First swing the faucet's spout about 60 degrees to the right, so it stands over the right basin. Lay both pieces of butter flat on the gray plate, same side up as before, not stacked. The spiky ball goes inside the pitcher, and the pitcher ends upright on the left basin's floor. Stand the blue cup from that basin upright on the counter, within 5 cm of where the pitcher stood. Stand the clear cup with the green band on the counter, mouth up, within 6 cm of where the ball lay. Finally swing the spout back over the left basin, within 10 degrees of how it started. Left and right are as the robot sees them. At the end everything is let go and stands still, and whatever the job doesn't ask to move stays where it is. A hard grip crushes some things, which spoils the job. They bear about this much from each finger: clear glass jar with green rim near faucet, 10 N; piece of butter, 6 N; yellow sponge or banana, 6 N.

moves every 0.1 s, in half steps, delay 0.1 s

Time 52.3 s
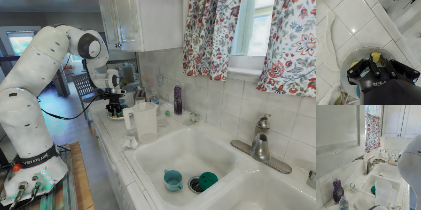C523 R410631514494598481402497518029e413496430

R507506513505502492500
R505506508504502494500
R504504506
R502504502
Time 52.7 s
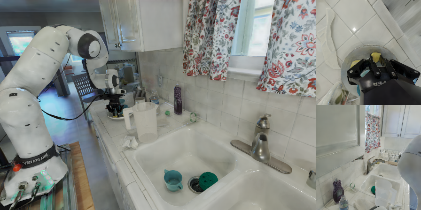C523 R411632516496598483402500519029e413496431

hold
hold
hold
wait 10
R500498498500500500521
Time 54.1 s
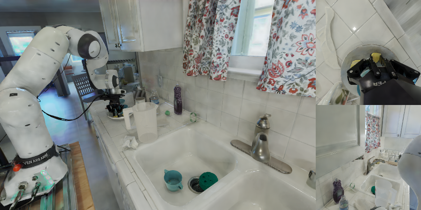C523 R411632516497599483402500519029e413496431

R500498498500500500521
R500498498500500500518
R500496500500500500508
hold
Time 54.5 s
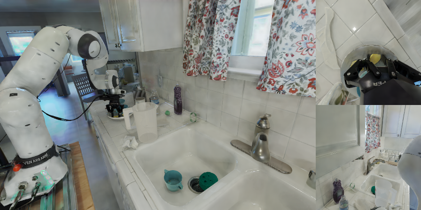C523 R410633516497598483402500519051e413496431

hold
hold
hold
hold
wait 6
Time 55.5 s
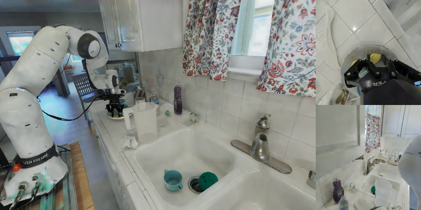C523 R411632516497599483402500519050e412495430

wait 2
R498474498
R498446498
R507408488500504500500
R516380475498506500500
R534386450498512498500
R547406431498516498500
